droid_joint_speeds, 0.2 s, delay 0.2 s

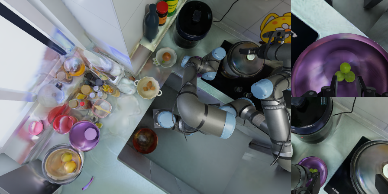R joints -73 -55 -112 -77 83 15, 378 -272 428, 48 0 -88, 0 -100 0, 88. L joints -115 -99 -117 -53 94 154, 387 -99 100, 1 7 -100, -1 100 7, 34. Camera 79 353 1202, 10 -1 -100, -9 -100 0

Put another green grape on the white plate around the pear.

[0.00, 0.00, 0.00, 0.00, 0.00, 0.00, 0.00, 0.02, -0.27, -0.17, 0.45, -0.02, 0.03, 0.62]
